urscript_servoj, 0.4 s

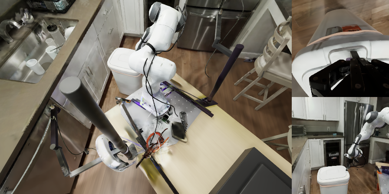R joints -62 63 21 -114 -14 175 -63, 460 -288 -325, 22 18 -96, -44 90 7, 1. Camera -369 341 765, 38 -31 -87, -63 -77 0
servoj([-1.0856, 1.0974, 0.3639, -1.9926, -0.2477, 3.0573, -1.0952])
rq_move(252)

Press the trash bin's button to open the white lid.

servoj([-1.0550, 1.1164, 0.3383, -1.9683, -0.2491, 3.0907, -1.0910])
